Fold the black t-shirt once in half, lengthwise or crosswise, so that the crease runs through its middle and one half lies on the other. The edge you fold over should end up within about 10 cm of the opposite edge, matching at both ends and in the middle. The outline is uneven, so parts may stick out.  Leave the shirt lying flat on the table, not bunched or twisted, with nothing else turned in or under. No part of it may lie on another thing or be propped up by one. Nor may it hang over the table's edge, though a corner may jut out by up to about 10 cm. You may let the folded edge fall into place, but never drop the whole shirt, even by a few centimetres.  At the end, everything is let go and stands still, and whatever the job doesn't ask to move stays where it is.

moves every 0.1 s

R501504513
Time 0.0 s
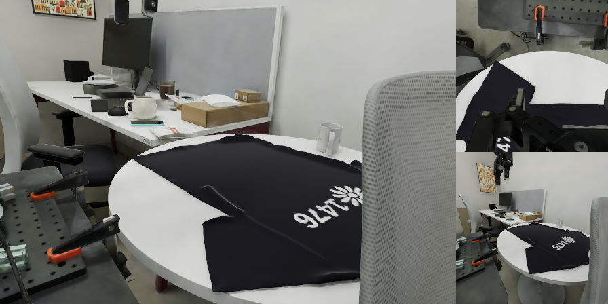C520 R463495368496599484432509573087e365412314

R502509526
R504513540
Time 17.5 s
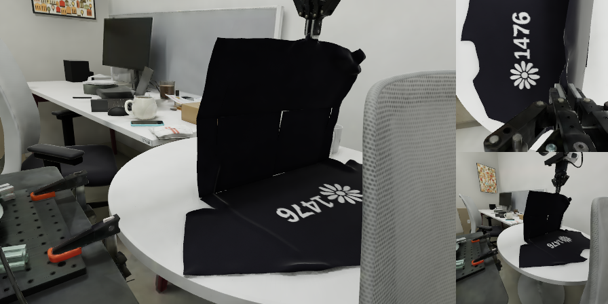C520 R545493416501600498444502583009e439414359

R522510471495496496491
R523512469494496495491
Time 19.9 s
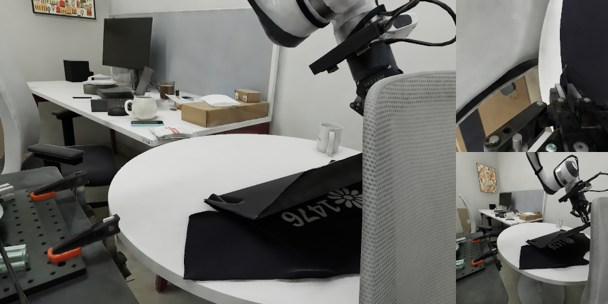C520 R579535372532583454453556569009e456430365

R509527484491498494491
R509530485492498495491
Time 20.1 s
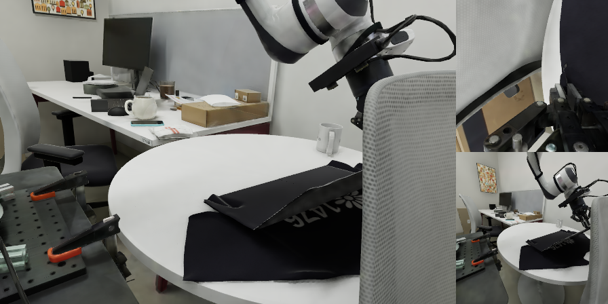C520 R580541370534581452454559567009e458433367

R510531485492499495491
R512534483491499494491
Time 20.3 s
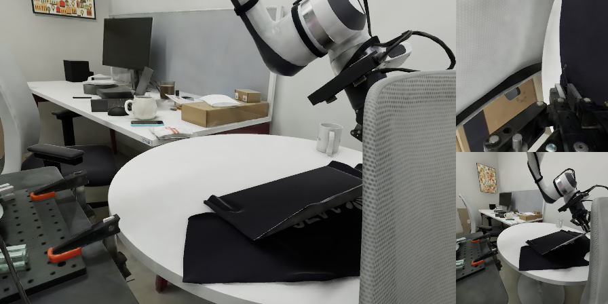C520 R580546368535579449456561565009e459436368

R512526487492498495491
R512529488493498495491
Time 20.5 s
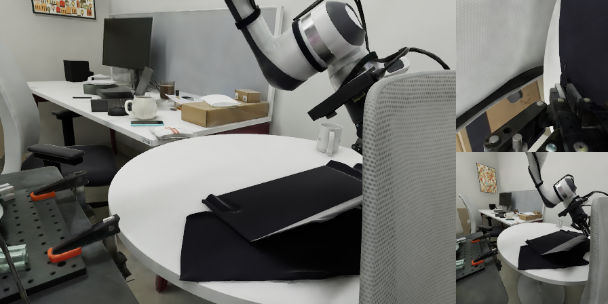C520 R581552366536577447457564564009e461439370

R512530490494498496491
R512530490494498496491
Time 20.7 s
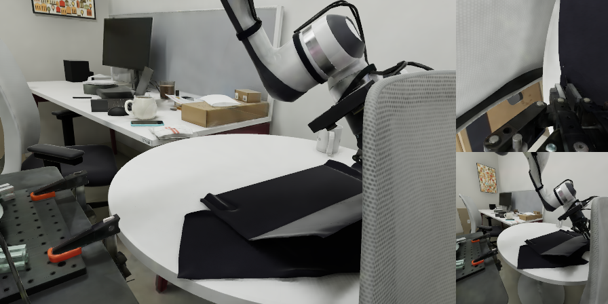C520 R582557364537575446458566563009e463443371

R512529491494498497491
R510519495495498497491
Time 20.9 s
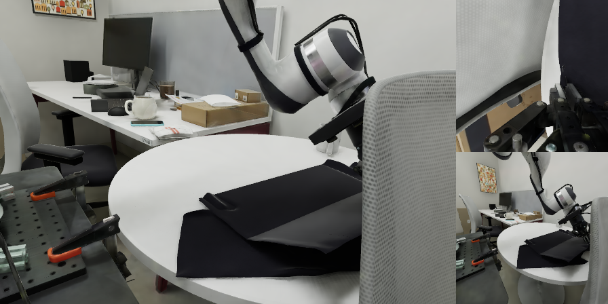C520 R583561363537574444458567562009e465446372

R508515497496498497491
R507512498497498498491
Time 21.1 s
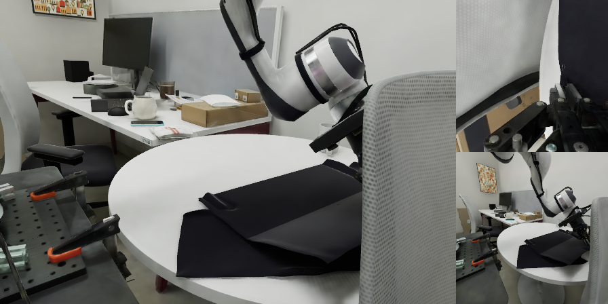C520 R584564362537574444458568561008e466449372

R506511498497498498491
R506511498498498498491
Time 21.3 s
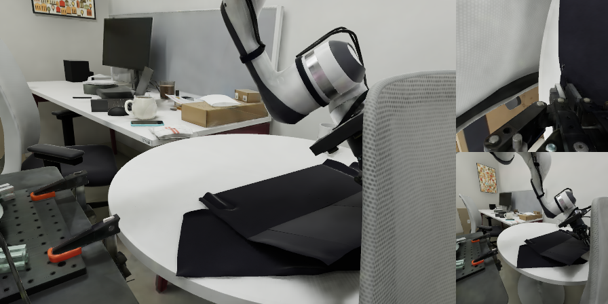C520 R584565362538573443458568560008e466450373

R506512498498498498491
R506513498498498498491
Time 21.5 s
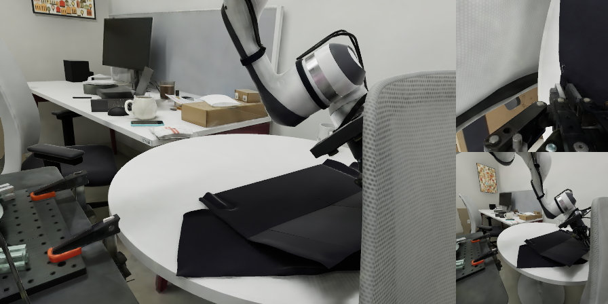C520 R585566362538573443458568560008e466451373

R505513498498498498491
R505514498498498497491
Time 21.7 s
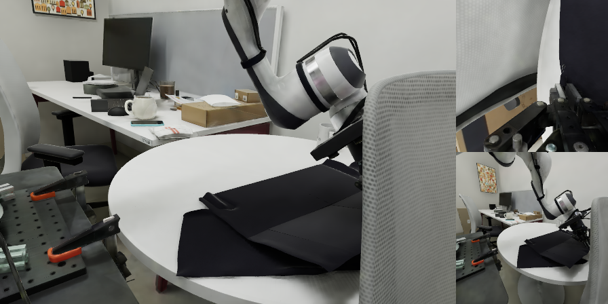C520 R585568361538573443458568560008e467452373

R505513498499498498491
R504510499499498498491
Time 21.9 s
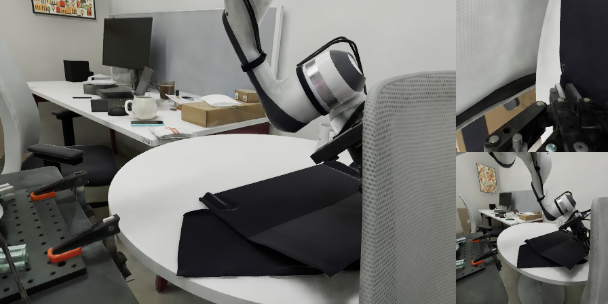C520 R585569361538573443458568560008e467453373

R503507499
R503505499
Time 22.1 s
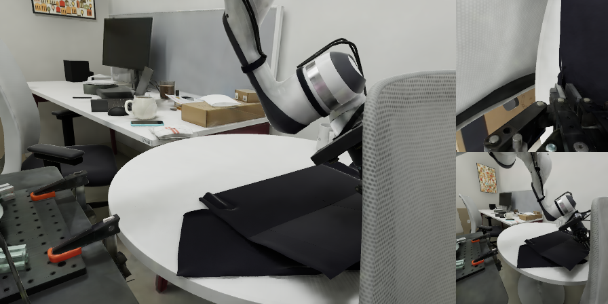C520 R585570361538573443458568560008e467453373

R503504499
R503504500
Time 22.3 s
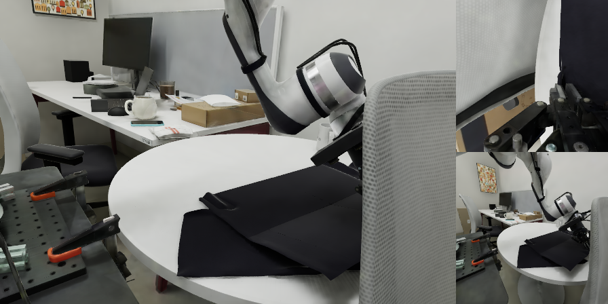C520 R586570361539573443458569560008e467453373

R502503499
R502502499
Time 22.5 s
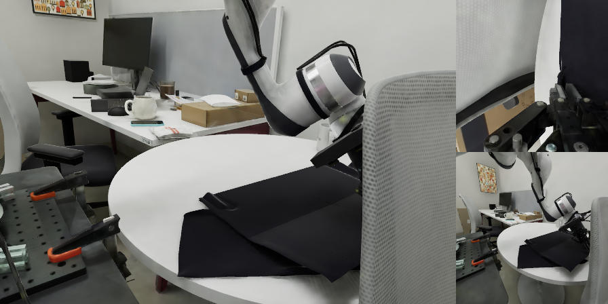C520 R586570361539573444458569559008e468454373

hold
hold
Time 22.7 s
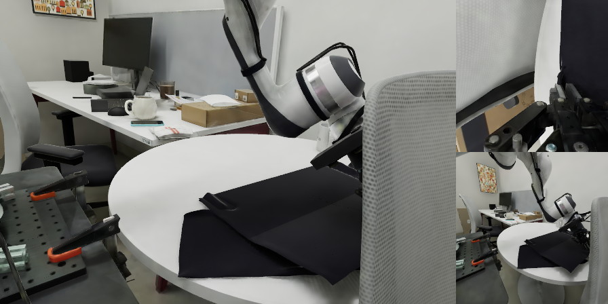C520 R586571361540572444458569559008e468454373

hold
R500498499
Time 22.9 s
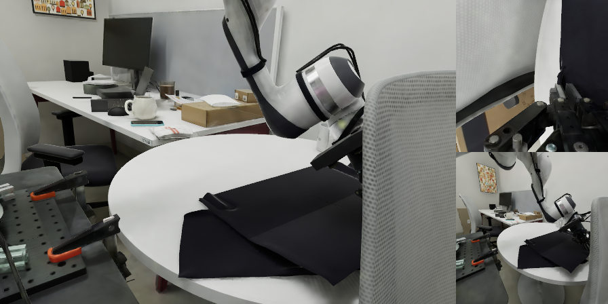C520 R586571361540572443458570559008e468454374

R500498499
R500498499
R500498499
R499498499
R499498499
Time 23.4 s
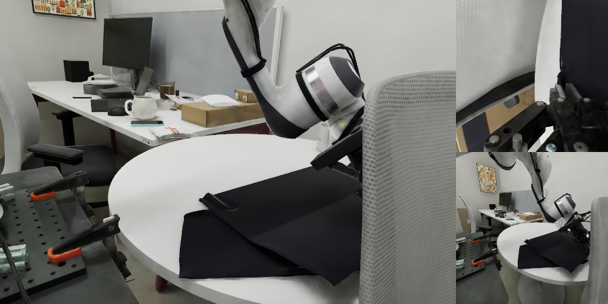C520 R586571361540572443458570558008e468454374

R499498499500500500522
R499498499500500500522
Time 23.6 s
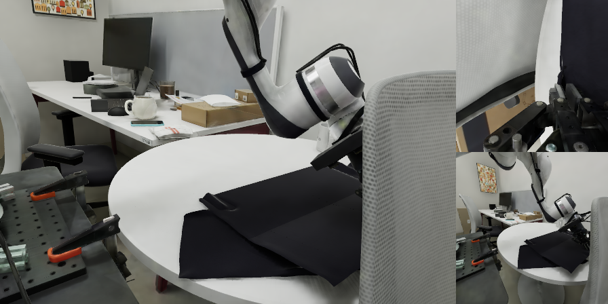C520 R586571361540572443458570558014e468454374

R499498500500501500521
R499499501500501500512
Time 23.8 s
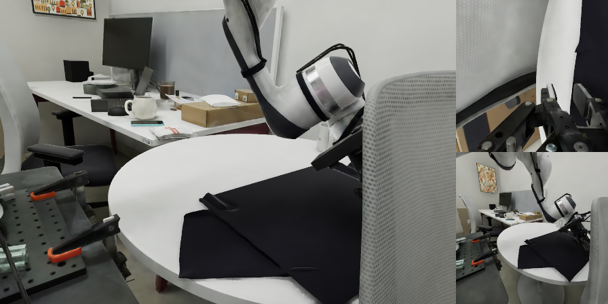C520 R586571361541571443459570558029e468454374

R499499501
R499499501
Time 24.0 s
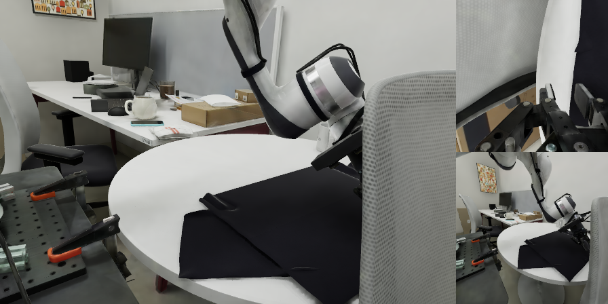C520 R586571361541571443459570558030e468454374

R499499501
hold
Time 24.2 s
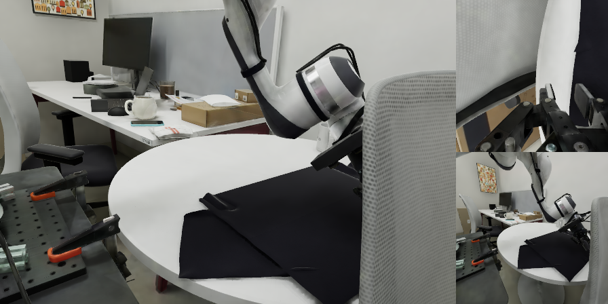C520 R586571361541571443459570558030e468454374

hold
hold
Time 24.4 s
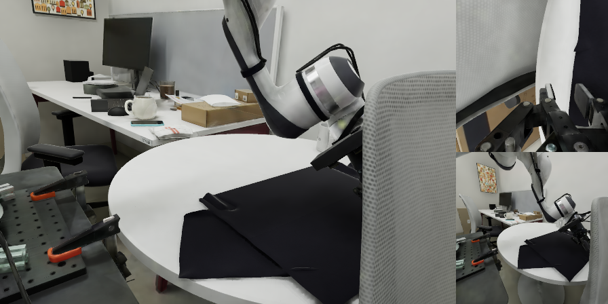C520 R586571361541571443459570558030e468454374

hold
hold
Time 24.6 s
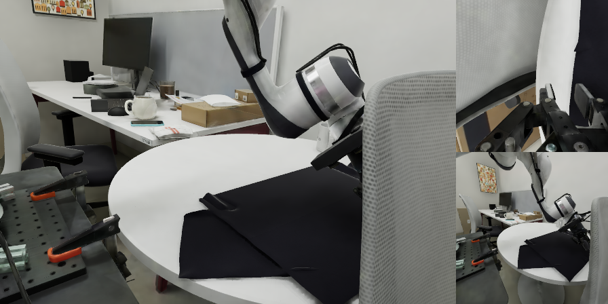C520 R586571361541571443459570558030e468454374

R491488507503500503514
R483476515506500505514
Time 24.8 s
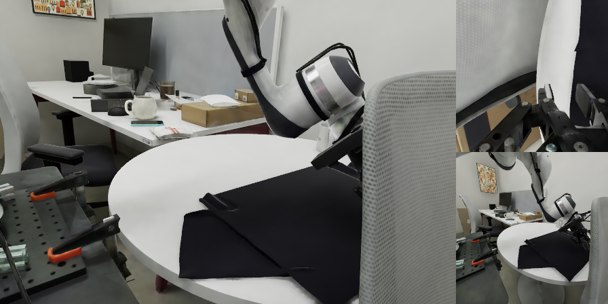C520 R587570362541572443459570559038e467454374

R472458524512499510526
R460442530516498515516
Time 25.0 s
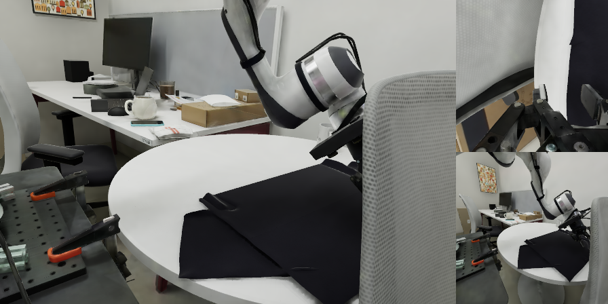C520 R585566366538575446458566562048e466449373

R453430530520497518529
R460444519515497514521
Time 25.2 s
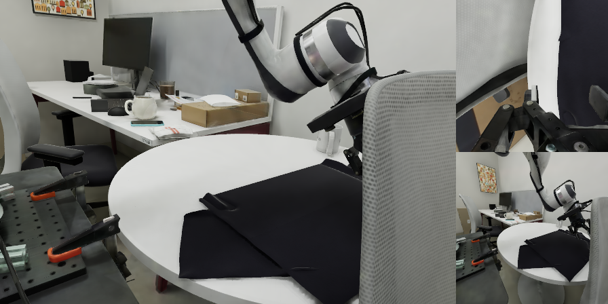C520 R581556371533582453454557568066e463441369

R459444517516496514512
R457445517517496515517
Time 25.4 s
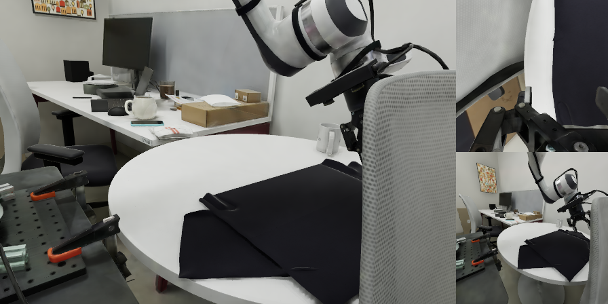C520 R577548374529587460451550572075e459434365

R455440520520495517514
R457429520521495518512
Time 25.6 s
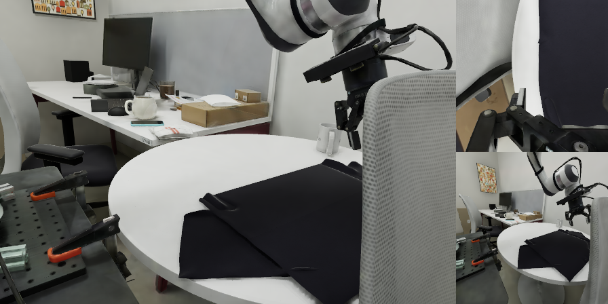C520 R572540378522592469448538576086e456428361

R458423518521495517500
R461420516521494516500
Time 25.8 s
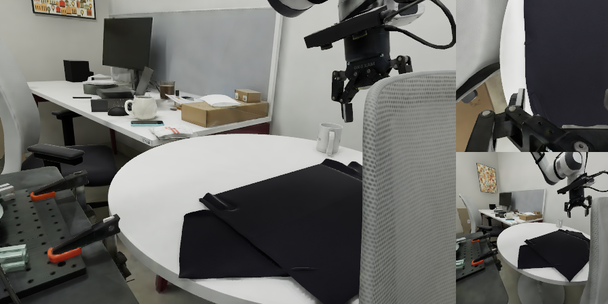C520 R567528381514597479445525579087e451422357

R464420514521494515500
R471429510518495513500
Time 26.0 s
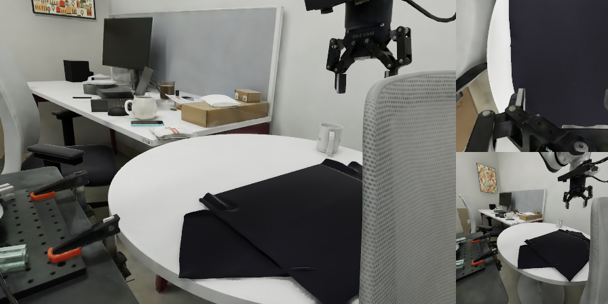C520 R562516383506599489442513581087e447418353

R479437508515495510500
R488461505510496506500
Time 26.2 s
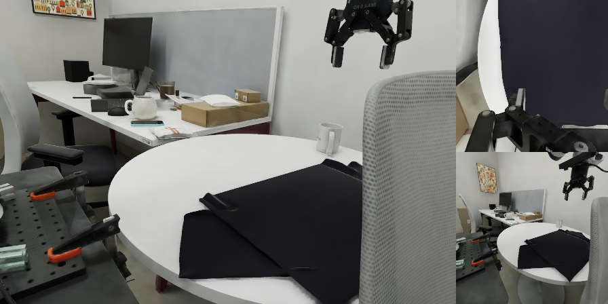C520 R558506384501600496441504581087e444415351

R495481503506496503500
R498495502504496502500
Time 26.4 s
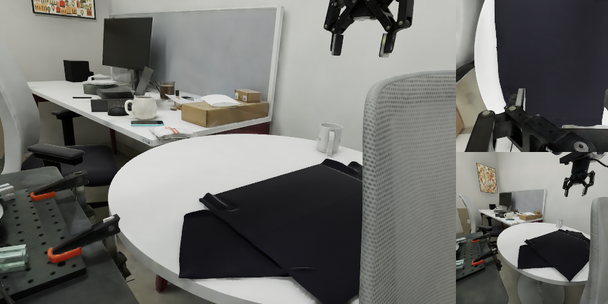C520 R557503384500600498441502581087e443414351

R500500501503497501500
R501500501503497501500
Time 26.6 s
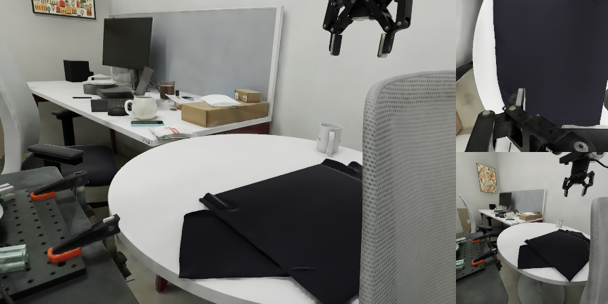C520 R557503385500600498440501580087e443414351

R502500500503497500500
R502500499502498500500
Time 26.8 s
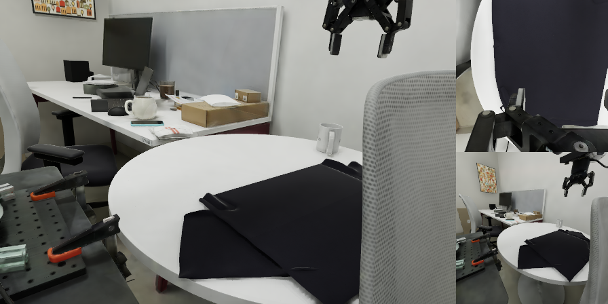C520 R557503385499600499439500580087e443414350

R502500499
hold
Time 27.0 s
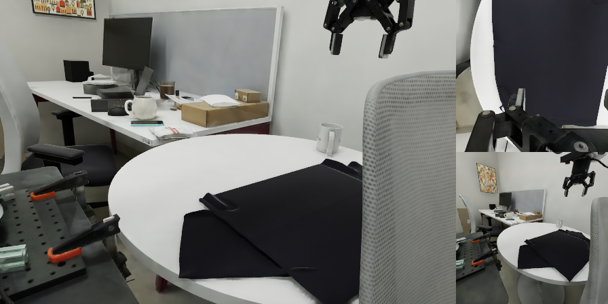C520 R557503384499600500439499579087e443414350

R502500502
R501500502
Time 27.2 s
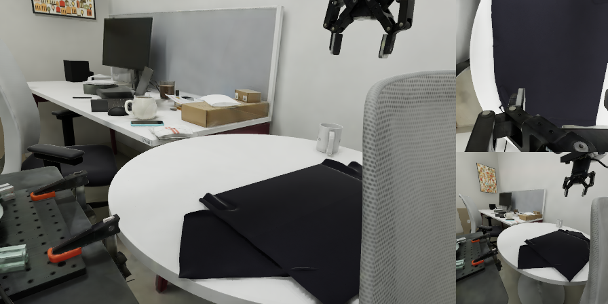C520 R557503384499600500439499579087e443414350

R502500501
hold
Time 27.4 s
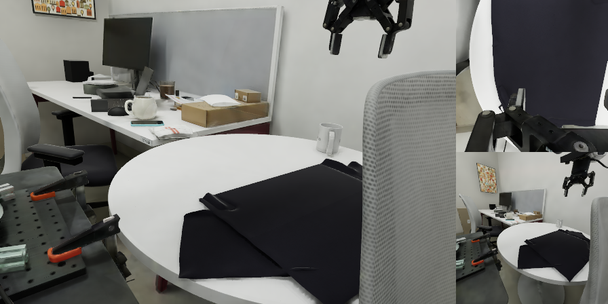C520 R557503385499600500439499579087e443414350

R502500500
R502500500
R502500500
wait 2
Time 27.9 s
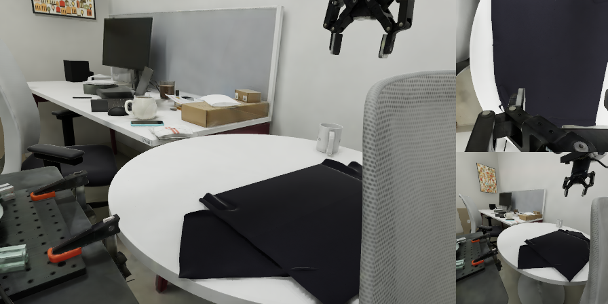C520 R557503385499600500439499579087e443414350

hold
hold
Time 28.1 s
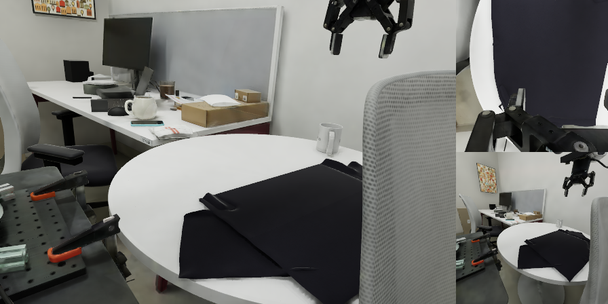C520 R557503385499600500439499579087e443415350

hold
hold
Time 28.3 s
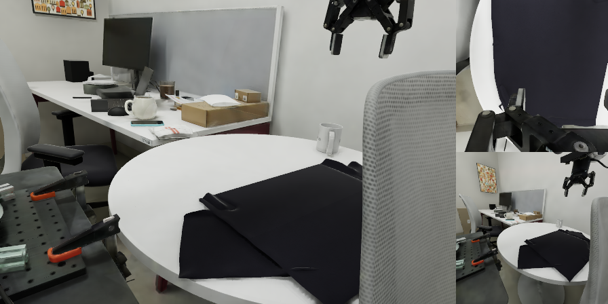C520 R557503385499600500439499579087e444415350

hold
hold
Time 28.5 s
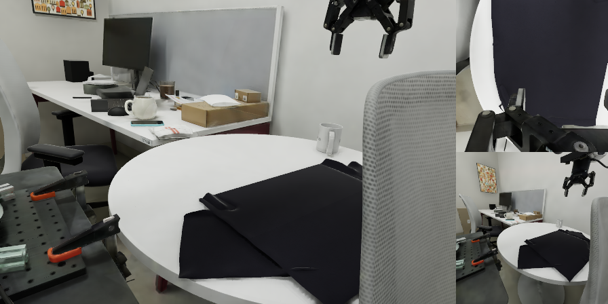C520 R557503385500600500439499579087e444415350

hold
hold
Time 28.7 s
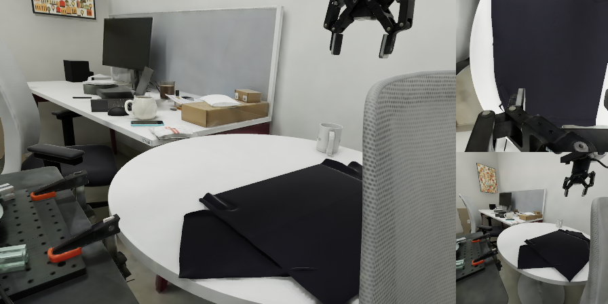C520 R557503385500600500439499579087e444415350

done
